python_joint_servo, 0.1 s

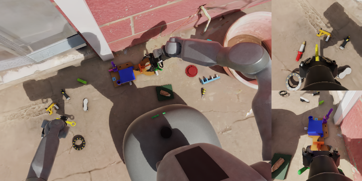R joints 8 73 -96 50 55 -1 -32, 506 -24 72, 1 50 -87, 100 -2 1, 73. L joints 25 -20 56 -73 -141 6 -36, 325 587 61, 9 26 -96, 81 -58 -8, 13. Camera 312 99 1142, 5 -2 -100, -32 -95 0
right.servo_j([0.141, 1.266, -1.680, 0.876, 0.956, -0.015, -0.566])
right.gripper.move(0.073)
left.servo_j([0.438, -0.353, 0.973, -1.270, -2.464, 0.096, -0.633])
left.gripper.move(0.013)

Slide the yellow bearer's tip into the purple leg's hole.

right.gripper.move(0.074)
left.servo_j([0.454, -0.340, 0.939, -1.293, -2.457, 0.100, -0.644])
left.gripper.move(0.000)
